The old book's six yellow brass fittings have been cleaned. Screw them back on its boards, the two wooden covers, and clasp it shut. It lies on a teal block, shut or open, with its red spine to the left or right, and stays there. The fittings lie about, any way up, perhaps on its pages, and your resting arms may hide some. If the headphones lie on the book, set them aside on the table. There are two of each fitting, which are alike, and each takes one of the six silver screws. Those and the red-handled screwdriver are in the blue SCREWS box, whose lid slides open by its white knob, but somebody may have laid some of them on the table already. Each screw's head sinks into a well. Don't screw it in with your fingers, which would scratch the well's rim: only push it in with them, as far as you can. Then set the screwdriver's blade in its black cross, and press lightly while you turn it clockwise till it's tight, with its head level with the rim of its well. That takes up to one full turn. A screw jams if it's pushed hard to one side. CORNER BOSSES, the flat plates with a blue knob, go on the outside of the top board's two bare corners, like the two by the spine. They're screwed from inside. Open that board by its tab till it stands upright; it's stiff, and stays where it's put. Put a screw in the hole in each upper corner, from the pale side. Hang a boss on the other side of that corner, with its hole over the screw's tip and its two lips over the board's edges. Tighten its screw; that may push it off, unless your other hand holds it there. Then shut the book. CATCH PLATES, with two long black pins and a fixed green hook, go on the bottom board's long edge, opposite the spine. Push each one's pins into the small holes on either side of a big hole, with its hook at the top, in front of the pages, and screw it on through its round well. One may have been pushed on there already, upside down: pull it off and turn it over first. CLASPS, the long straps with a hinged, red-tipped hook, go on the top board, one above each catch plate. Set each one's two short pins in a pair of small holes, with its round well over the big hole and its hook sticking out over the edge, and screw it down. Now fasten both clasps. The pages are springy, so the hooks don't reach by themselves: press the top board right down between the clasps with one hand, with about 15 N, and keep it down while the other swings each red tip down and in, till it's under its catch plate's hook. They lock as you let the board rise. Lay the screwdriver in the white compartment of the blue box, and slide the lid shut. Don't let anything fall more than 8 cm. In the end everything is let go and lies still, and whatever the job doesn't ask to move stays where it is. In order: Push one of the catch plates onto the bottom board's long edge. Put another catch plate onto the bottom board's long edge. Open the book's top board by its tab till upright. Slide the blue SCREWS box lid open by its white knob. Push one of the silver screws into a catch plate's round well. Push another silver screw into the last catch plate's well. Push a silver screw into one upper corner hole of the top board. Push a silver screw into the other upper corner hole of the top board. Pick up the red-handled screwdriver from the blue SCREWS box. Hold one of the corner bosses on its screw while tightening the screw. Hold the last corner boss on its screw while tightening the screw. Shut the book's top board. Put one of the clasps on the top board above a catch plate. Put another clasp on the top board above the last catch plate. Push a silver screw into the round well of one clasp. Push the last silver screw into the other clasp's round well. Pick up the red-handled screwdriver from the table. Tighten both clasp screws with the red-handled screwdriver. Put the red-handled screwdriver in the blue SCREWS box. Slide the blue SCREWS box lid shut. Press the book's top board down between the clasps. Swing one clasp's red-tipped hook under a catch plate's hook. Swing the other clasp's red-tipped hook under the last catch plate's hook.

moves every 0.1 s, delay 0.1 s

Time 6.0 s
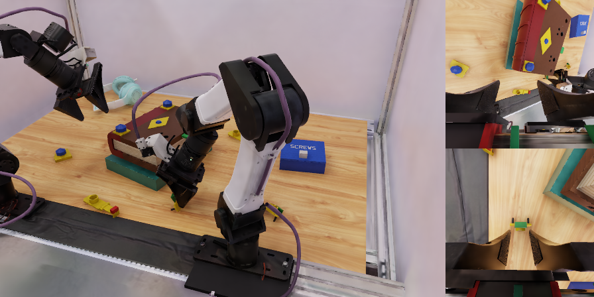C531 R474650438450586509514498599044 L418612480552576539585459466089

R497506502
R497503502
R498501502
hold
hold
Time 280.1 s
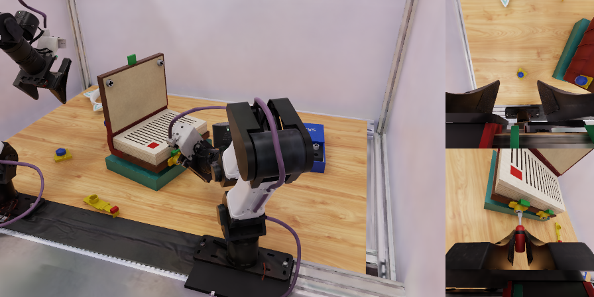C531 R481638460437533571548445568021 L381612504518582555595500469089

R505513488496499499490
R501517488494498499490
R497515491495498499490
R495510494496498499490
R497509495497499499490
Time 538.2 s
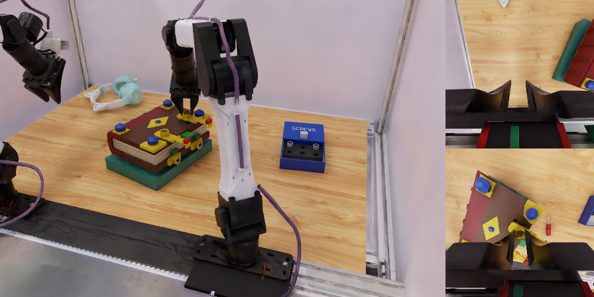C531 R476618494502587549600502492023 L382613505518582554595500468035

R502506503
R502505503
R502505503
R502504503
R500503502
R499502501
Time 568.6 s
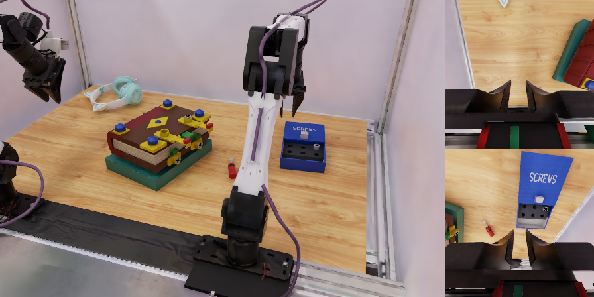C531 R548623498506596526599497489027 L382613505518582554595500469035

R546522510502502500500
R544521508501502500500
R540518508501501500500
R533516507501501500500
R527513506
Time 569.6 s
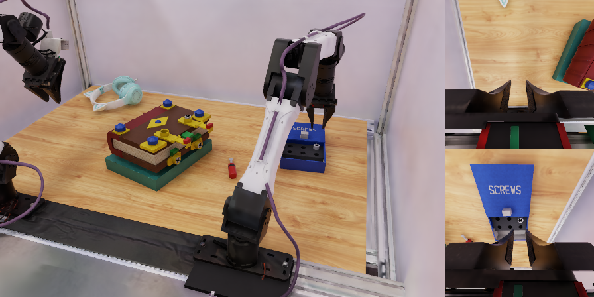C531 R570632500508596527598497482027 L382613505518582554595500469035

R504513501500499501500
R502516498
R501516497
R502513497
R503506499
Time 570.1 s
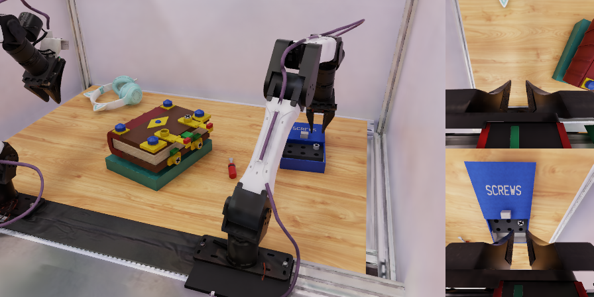C531 R569637500507596526598497482027 L382613505518582554595500469035

R504500501
R504498501
R503498500
R503498499
R503498499
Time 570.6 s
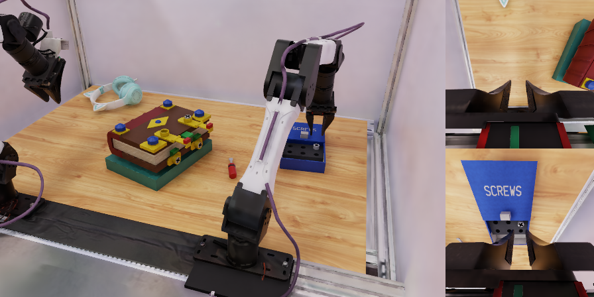C531 R569638500507596527598497482027 L382613505518582554595500469035

R503498499
R501498499
R500498500
hold
hold
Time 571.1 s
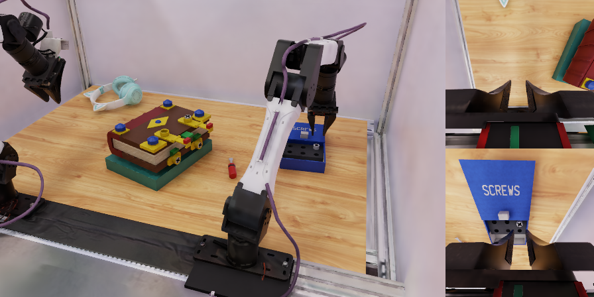C531 R570638500507596527598498482027 L382613505518582555595500469035

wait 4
R500503500500501500500
R500508499
R500513499500502501500
R500516498
R501511501
R501509501
R502507502
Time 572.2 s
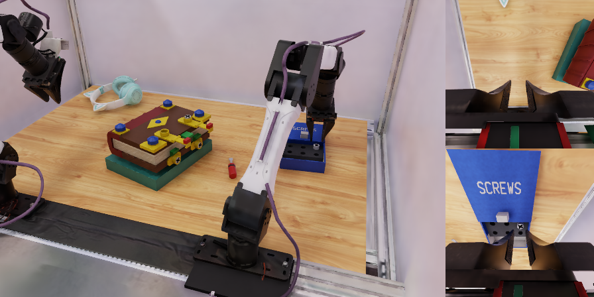C531 R570642499506596526598498482027 L382613505518582555595500469035

R502509501
R502509501
R502509501
R501510501
R501508501
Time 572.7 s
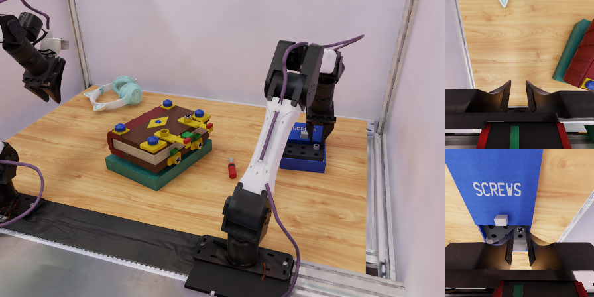C531 R570646499506596526598498482027 L382613505518582555595500469035

R502504501
R502501502
R502501501
hold
hold
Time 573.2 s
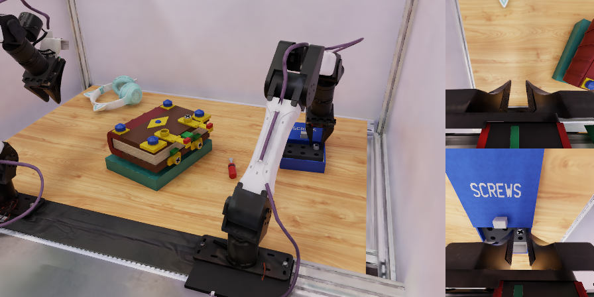C531 R570647499507596527598498482027 L382613505518582555595500469035

hold
hold
hold
hold
R499500500500500500473
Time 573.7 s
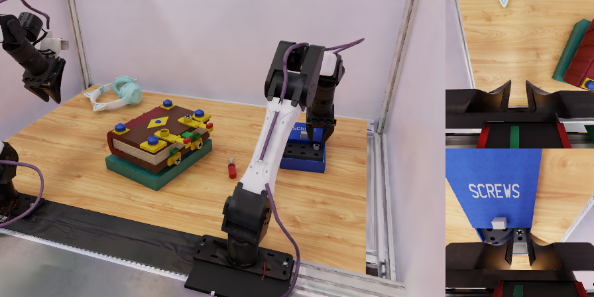C531 R570647499507596527598498481027 L382613505518582555595500469035

R499500500500500500473
R499500500500500500484
R499500500500500500484
R500500500500500500484
hold
R500489501
R500477501
R500470501
R500465500
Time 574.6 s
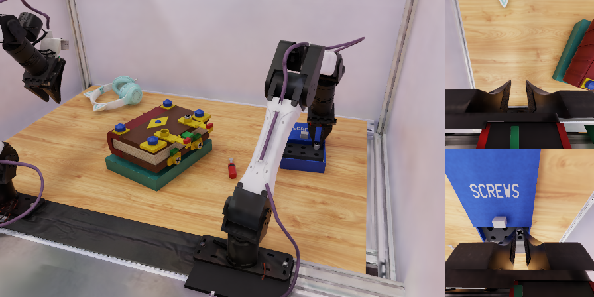C531 R570643499507596527598498481016 L382613505518582555595500469035

R485472496499497500490
R470478492498495500490
R456481489497493500490
R461487492497493500490
R460487493497493500490
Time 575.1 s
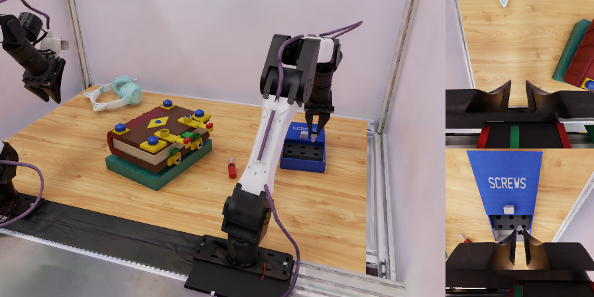C531 R562634497506596528599498485016 L382613505518582555595500469035

R464488489496493500490
R462488484495494500490
R460483483496493499490
R457480486497493498490
R458481487497493498490
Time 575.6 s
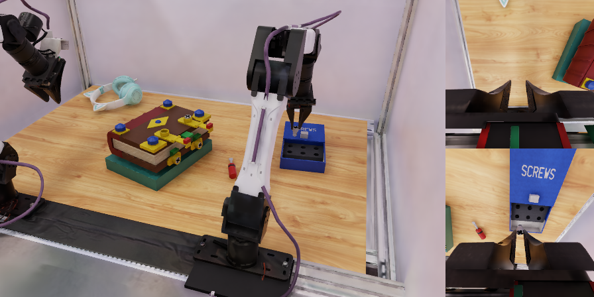C531 R550629494503596528600499492016 L382613505518582555595500469035

R459483486497493498490
R460485485496493499490
R461487484495494498490
R460487485495493498490
R459488484495493498490
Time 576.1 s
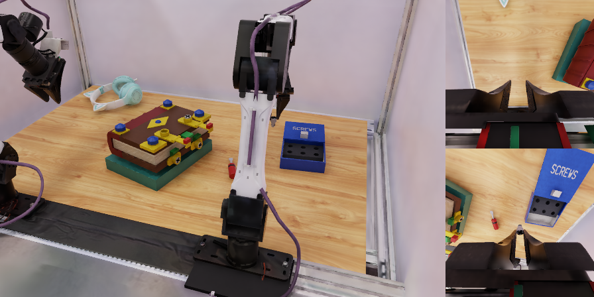C531 R532619491500595530600498504016 L382613505518582555595500469035

R461488483495494498490
R462486484496494498490
R462484486497494498490
R462483488498494497490
R460484488498494497490
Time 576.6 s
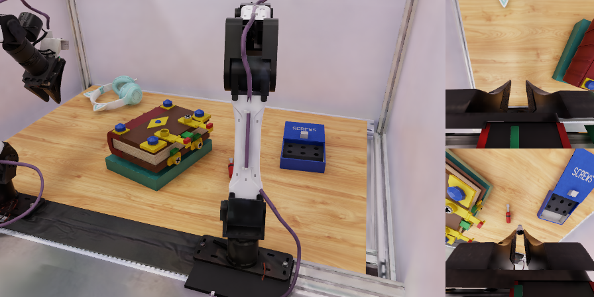C531 R516613487497596529599499514016 L382613505518582555595500469035

R459483488499494497490
R461483489499494497490
R461484489500494497490
R461485490500494497490
R462487490499494497490
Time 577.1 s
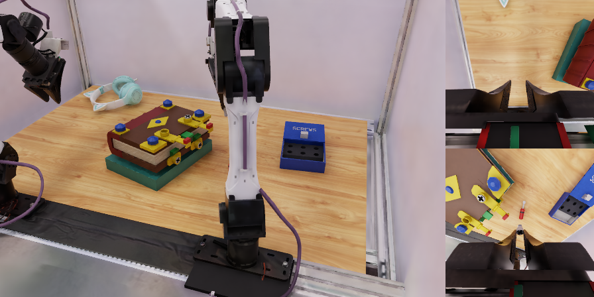C531 R499608483494596529597499524016 L382613505518582555595500469035

R460490490499494497490
R459494491499494496490
R460499491498495496490
R459501491498494496490
R459503493498495496490
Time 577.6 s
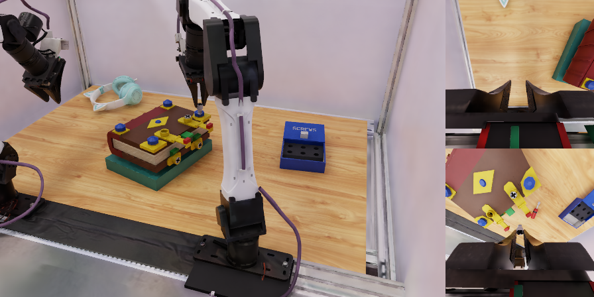C531 R482604478490595528594499534016 L382613505518582555595500469035

R460506494498495496490
R461510496498495496490
R466513498498496496490
R471512500499497496490
R475511503500497496490
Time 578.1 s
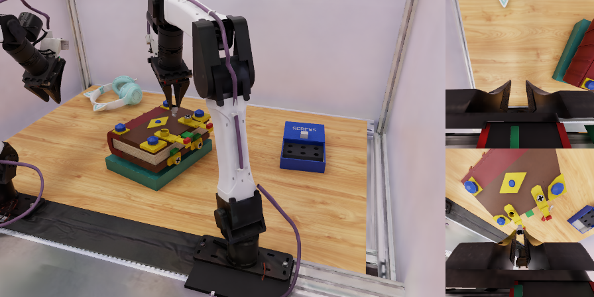C531 R468604474488596527591500542016 L382613505518582555595500469035

R479510505501498496490
R482509507502498496490
R489511508501499496490
R493513508501500497490
R497515508500500497490
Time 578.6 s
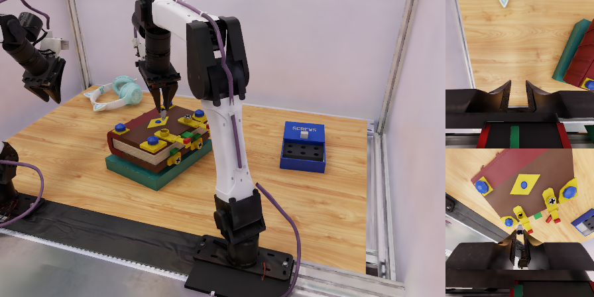C531 R462606472487596526590500544016 L382613505518582555595500469035

R498518507499500497490
R500520505498500496490
R499518504499500497490
R499515504499499497490
R498511504
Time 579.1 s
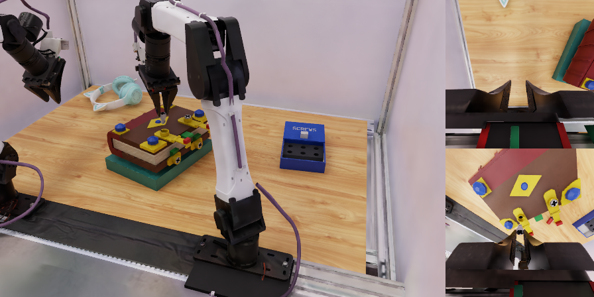C531 R462609473488596526590500544016 L382613505518582555595500469035

R498507504
R498507504
R498507503
R499507503
R500507503
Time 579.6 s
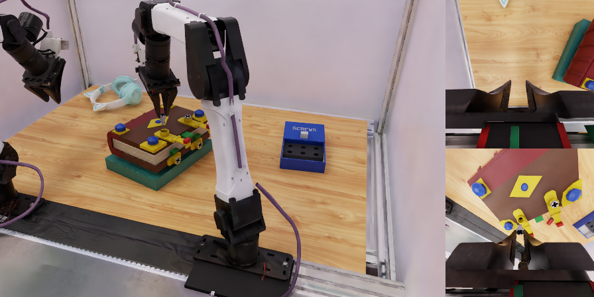C531 R462610473487596526590500544016 L382613505518582555595500469035

R501506503
R500506502
R500503501
hold
R500498500
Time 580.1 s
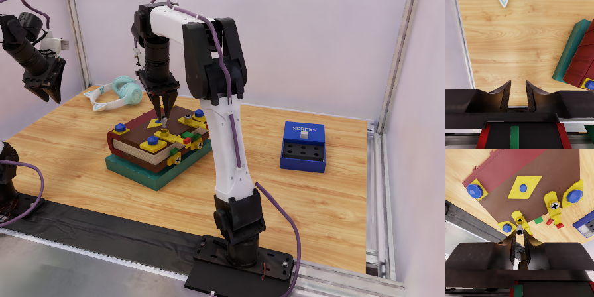C531 R462612474490596525590498544016 L382613505518582555595500469035

R499498500
R499498500
R499498499
R499498500
hold
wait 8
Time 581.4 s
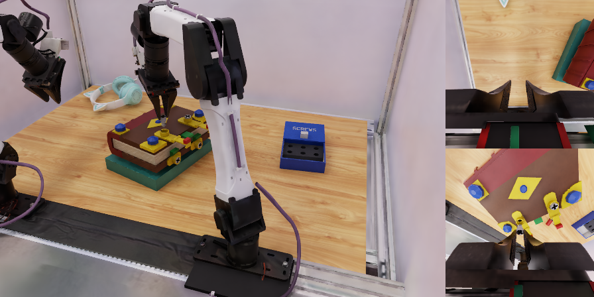C531 R462611474489596526589498545016 L382613505518582555595500469035

hold
R503502500
R504505501500502500490
R503507501
R502509500499501501490
R501512500
R501513500
R501513500
R501513500
R501512500
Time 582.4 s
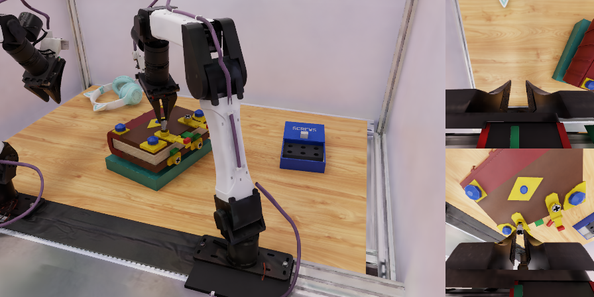C531 R462615474490596525589498545016 L382613505518582555595500469035

R501512500
R501508500
R501506499
R501503499
R501502499
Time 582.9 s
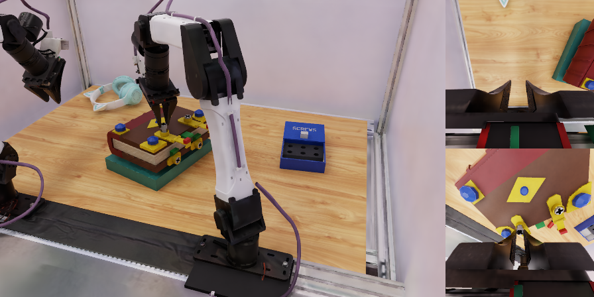C531 R461617475490596525589498545016 L382613505518582555595500469035

R502502498
R502502498
R502501498
R501498499
R501496501
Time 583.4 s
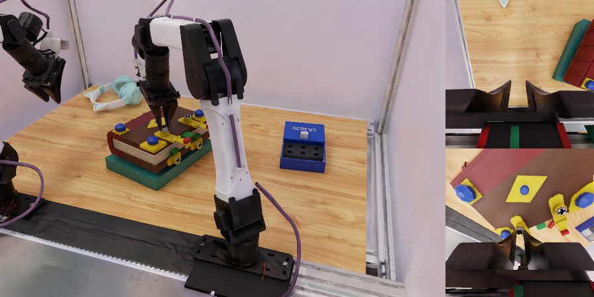C531 R462619474490597524589498545016 L382613505518582555595500469035

R501496500
hold
hold
hold
hold
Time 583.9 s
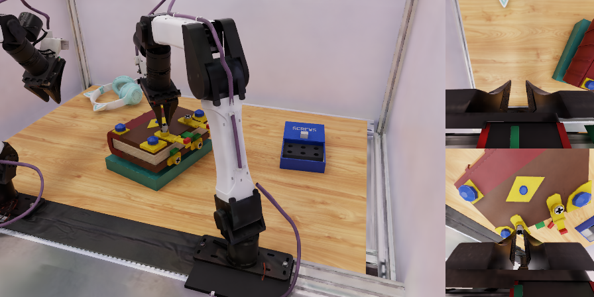C531 R462617474489596526590498544016 L382613505518582555595500469035

R499502499
R498502498500499499490
R498502498
R498502499
R497502499
R497501500
R497502499
R497501500
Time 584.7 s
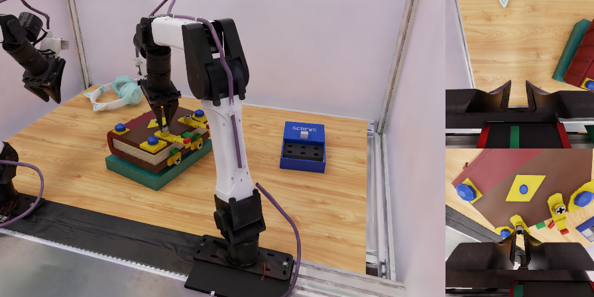C531 R462618474489596525590498544016 L382613505518582555595500469035

R497502499
R497501500
R497502499
R497501500
R497502499
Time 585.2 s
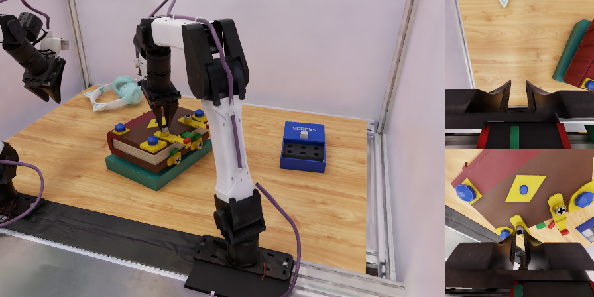C531 R462619474489596525590498544016 L382613505518582555595500469035

R496502499
R497503499
R498504499
R498503499
R498501499
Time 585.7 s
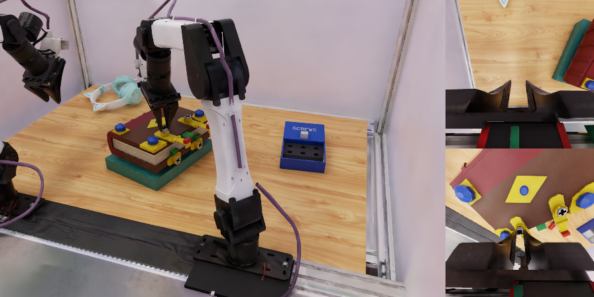C531 R462620474489596525590499544016 L382613505518582555595500469035

R498500498
R498500498
R498500498
R498499499
hold
R500499499500500500514
R500499499500500500511
R500499499500500500510
hold
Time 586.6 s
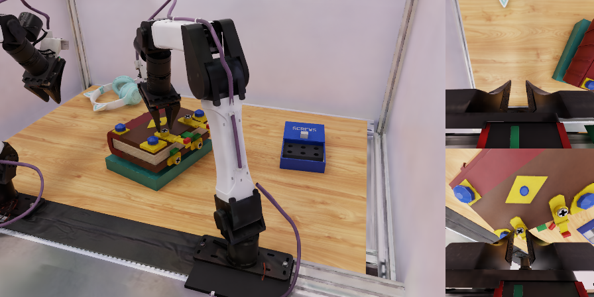C531 R462620474489596525590499544027 L382613505518582555595500469035

hold
hold
R501489501
R503478503499501499500
R516474503498504501495
R530475503498506503495
